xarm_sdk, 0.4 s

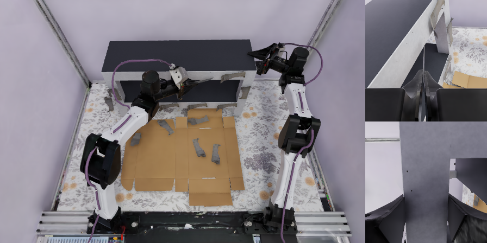R 614 -262 305, 59 81 1, 0 1 -100, 50. L 477 -26 308, 38 -92 1, -90 -38 -24, 2. Camera -113 9 977, 52 2 -85, 0 -100 -2
right.set_servo_cartesian([614.0, -261.6, 305.0, -89.5, 0.0, -35.9])
right.set_gripper_position(491)
left.set_servo_cartesian([476.6, -26.2, 308.4, -87.3, -76.0, -160.0])
left.set_gripper_position(18)

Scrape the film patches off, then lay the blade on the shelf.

right.set_servo_cartesian([613.2, -260.9, 301.0, -89.9, 0.2, -35.1])
right.set_gripper_position(81)
left.set_servo_cartesian([488.6, -94.3, 308.3, -74.9, -78.5, -171.7])
left.set_gripper_position(0)
